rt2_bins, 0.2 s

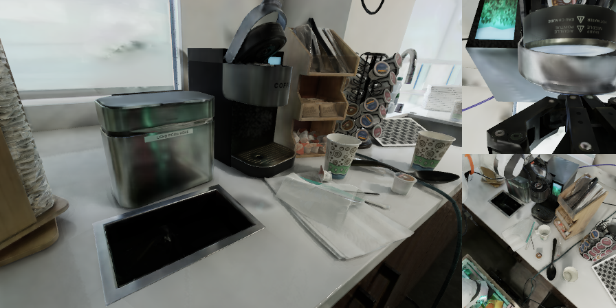R 737 65 417, 65 9 -76, -13 99 0, 0. Camera 275 482 315, 74 -54 -41, -57 -82 4

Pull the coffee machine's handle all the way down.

0 116 127 118 128 128 128 255
